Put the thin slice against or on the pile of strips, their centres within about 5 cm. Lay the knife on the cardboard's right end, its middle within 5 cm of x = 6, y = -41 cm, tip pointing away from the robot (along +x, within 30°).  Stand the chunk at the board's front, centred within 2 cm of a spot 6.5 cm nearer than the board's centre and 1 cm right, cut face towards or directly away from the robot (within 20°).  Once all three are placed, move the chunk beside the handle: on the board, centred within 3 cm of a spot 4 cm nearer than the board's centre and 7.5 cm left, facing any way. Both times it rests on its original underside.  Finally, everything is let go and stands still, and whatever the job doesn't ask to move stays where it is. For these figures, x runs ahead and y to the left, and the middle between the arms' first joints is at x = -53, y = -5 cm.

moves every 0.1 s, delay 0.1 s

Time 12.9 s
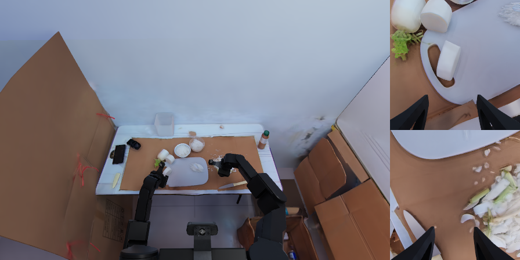C548 R542778408486599507516495599043e595718346 L449772403520580556591506460054e417760305

R526498491499490496500 L499500513493505502500
R530498493499491495500 L496498515494504503500
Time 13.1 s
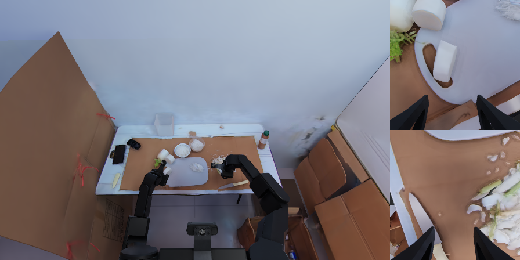C548 R547778406488599506511496599043e597717346 L449771405520582554590506457054e417758308

R530500489498487495500e514484498 L498502512491505503500e486479525
R528501491499490495500e512486498 L497501513493504503500e485479523
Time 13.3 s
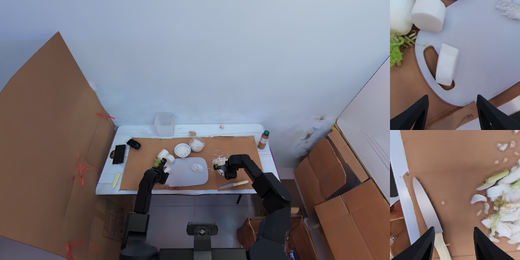C548 R550778403488599503500497600043e599714345 L450772406523585547588503452054e415755312

R529499494500492494500 L492499513494504505500
R523500493499492495500 L496503510493504503500
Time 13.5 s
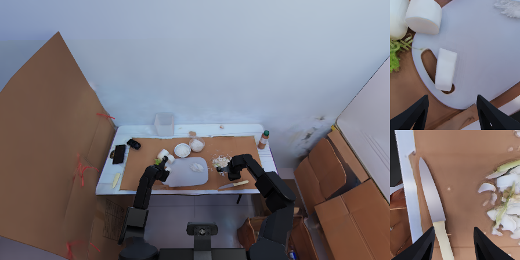C548 R556779401493600501493498600043e602712345 L449772409521588542586504449054e413751317

R519500493499493496500 L498502511494503502500
R517499495500494497500 L498500509495503501500e490482517
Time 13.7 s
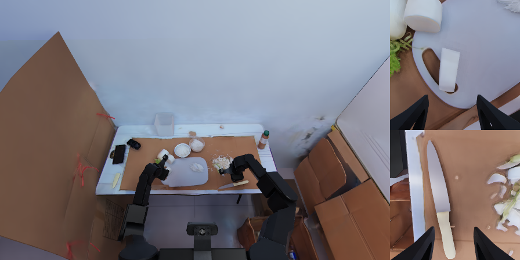C548 R558779400494600500489499599043e603712344 L449772410520590539585503448054e412749319

R513499498500497498500 L499500506497502501500e487483511
R509498498501498498500e506489500 L493500506497501504500
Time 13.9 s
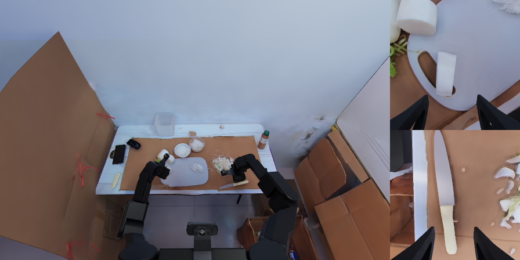C548 R561779399496600500486500599043e603711344 L450773410522591536583502445054e411747321

R508498498501497498500e505488501 L495500506497502502500
R514497498500495496500 L499500508497502501500
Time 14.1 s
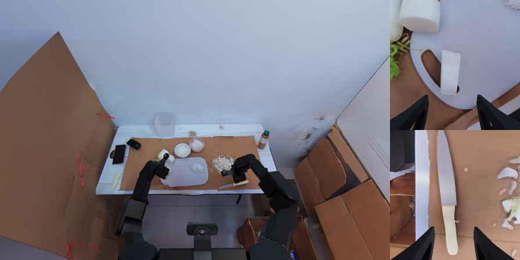C548 R561779399497600500484500599043e604709344 L449773411521592534583502444054e410745323

R512498498500497498500 L498499508496502501500e492482514
R510499498500497498500 L499500507496502501500e491480515
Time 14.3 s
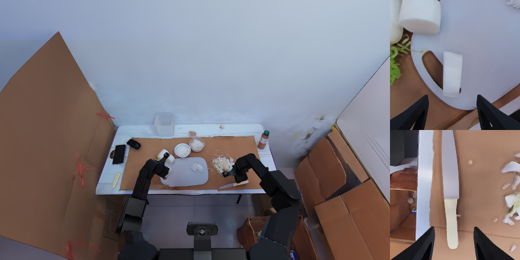C548 R563779399497600500481500598043e605708344 L451773412523592530582499442054e409742325

R511500497500497498500 L492499508497502504500
R508499498e505488500 L493499505498500502500
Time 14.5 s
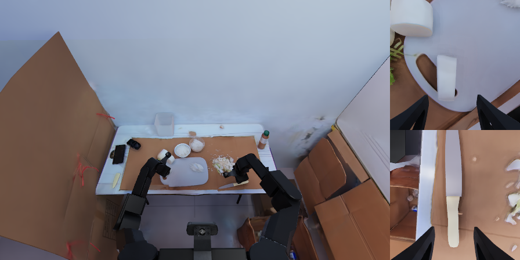C548 R565779398498600499479501598043e605707344 L449773413521594529581500441054e408739328

R504498499e504489501 L497499503
R505497500 L498499502e495493503
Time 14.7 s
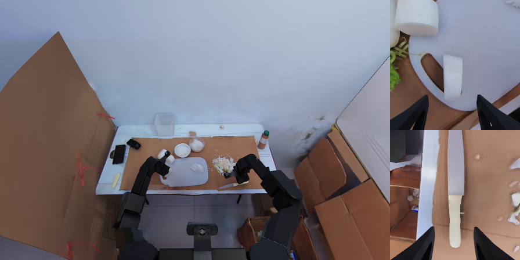C548 R566780397500600499478501598043e605706344 L449773413521594528581500441054e408739328

R502498500 L498499502e495493503
R501498500 L495498502
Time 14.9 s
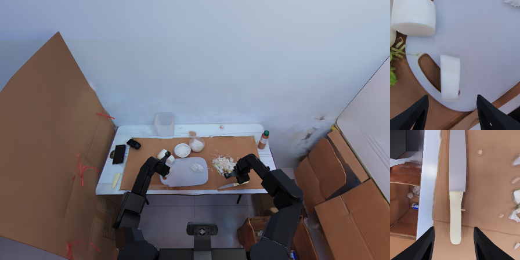C548 R566779398500600499478501598043e605705345 L450774413521594527580499441054e408738328

R501498500 L496497503
L499499501
